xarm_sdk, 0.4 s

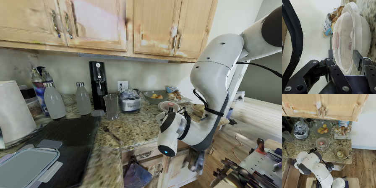R 495 218 83, 71 -71 2, -1 -3 -100, 41. Camera 83 654 392, 87 -38 -31, -38 -92 4
arm.set_servo_cartesian([494.7, 218.5, 82.8, -88.9, -1.7, -135.0])
arm.set_gripper_position(397)

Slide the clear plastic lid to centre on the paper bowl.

arm.set_servo_cartesian([499.3, 221.7, 79.0, -87.8, -0.1, -134.0])
arm.set_gripper_position(402)
